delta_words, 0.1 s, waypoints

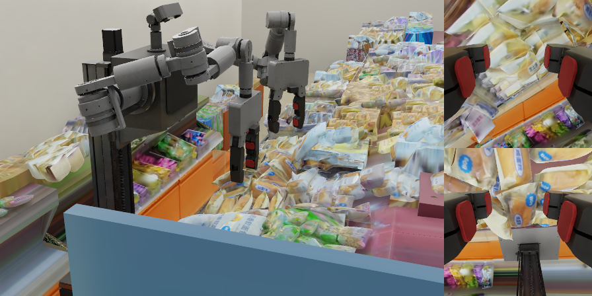R 82 735 1765, 0 100 7, -46 6 -89, 106. L 274 689 2149, -1 100 -1, -89 -1 -46, 106. Camera 880, 0 34 94, 100 0 0

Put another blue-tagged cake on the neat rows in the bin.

R right 3 near 1 tipright 1 open 1
